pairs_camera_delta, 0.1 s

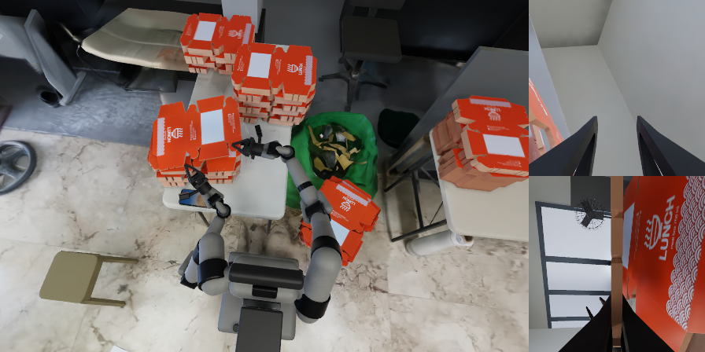R -133 -137 1145, -96 -19 22, 15 31 94, 5. L -325 -39 1089, -55 -78 -30, 39 8 -92, 36. Camera 1244, 2 -41 -91

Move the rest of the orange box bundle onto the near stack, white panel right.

R: position x=-10 y=+19 z=+9 rotation rx=-4.1 ry=-2.1 rz=+3.5 grip=-5 | L: position x=+0 y=+0 z=+0 rotation rx=+0.0 ry=+0.1 rz=-0.1 grip=+1
